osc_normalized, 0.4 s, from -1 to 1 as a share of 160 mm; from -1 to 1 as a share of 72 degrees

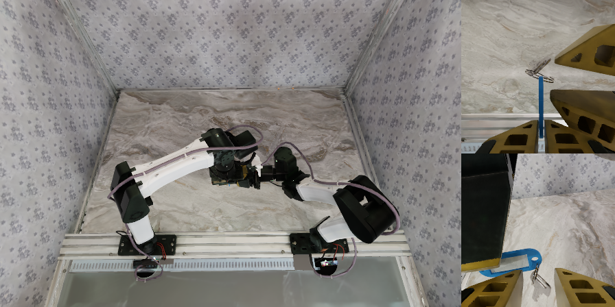R 202 -8 151, 6 98 -18, 100 -7 -7, 21. L 169 12 170, 3 -8 -100, 6 -99 8, 2. Camera -177 0 947, 51 0 -86, -1 -100 -1

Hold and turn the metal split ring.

[0.006, 0.018, -0.013, 0.000, 0.000, 0.000, 0.67, 0.000, 0.000, 0.000, 0.000, 0.000, 0.000, 1.00]
